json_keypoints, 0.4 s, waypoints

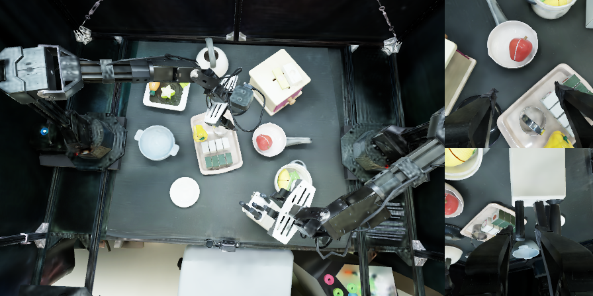R -183 -104 182, 18 33 -93, -86 51 1, 23. L 61 -13 156, -24 -58 -78, -93 38 0, 65. Camera -202 23 888, 23 1 -97, 4 -100 0
{"right": {"points": [-204.6, -143.1, 293.6, -164.0, -115.0, 182.1, -201.4, -92.8, 182.5]}, "left": {"points": [90.5, 57.0, 249.6, 22.0, 3.4, 156.6, 101.0, -29.0, 156.3]}}

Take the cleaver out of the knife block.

{"right": {"points": [-198.9, -136.2, 271.4, -155.7, -110.5, 160.3, -192.3, -87.9, 159.6]}, "left": {"points": [90.5, 57.2, 249.6, 21.9, 3.5, 156.6, 101.0, -28.9, 156.2]}}
